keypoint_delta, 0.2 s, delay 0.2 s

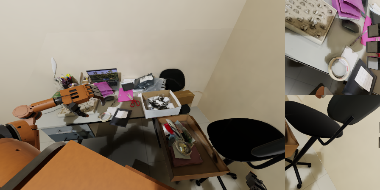R 531 572 86, 31 61 73, -68 -39 61, 114, tips -129 -30 147, -226 -162 111, -204 -195 108, -176 -221 95. L -373 497 471, -19 98 3, 12 -1 99, 97, tips -132 45 139, -189 156 122, -165 186 120, -137 210 109. Base. Head 22 38. Camera 644, 0 62 79, 100 1 0

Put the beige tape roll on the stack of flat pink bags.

R500500500500500500500500500t500500500i501501501m500500500r500500500 L500500500499500496501500505t500500500i499501500m500500500r500500500 B519495480 E500500
